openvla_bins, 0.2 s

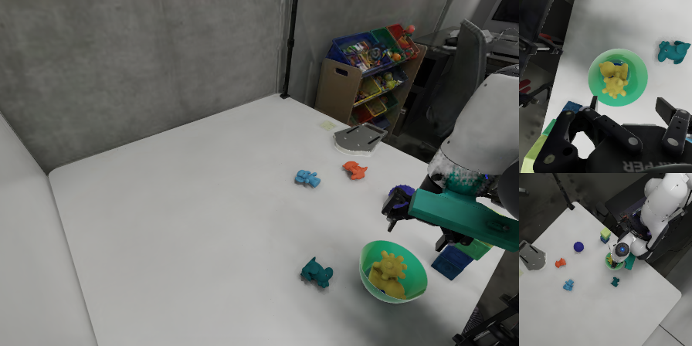R 316 136 521, -2 75 66, -87 -34 36, 87. Camera 641, 2 -75 -66

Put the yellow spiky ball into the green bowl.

128 128 128 128 128 128 254
